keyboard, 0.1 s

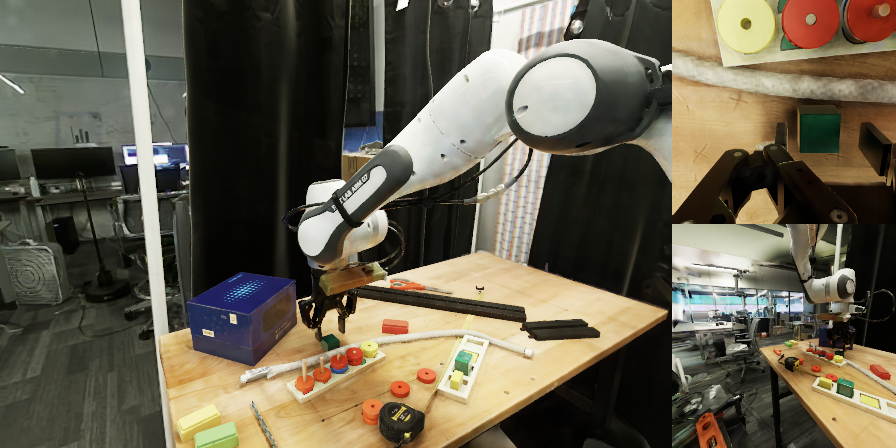R -23 439 724, 1 100 0, -85 1 -52, 53. Camera 482, -1 25 97, 100 2 0

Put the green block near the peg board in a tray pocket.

> f3 x1
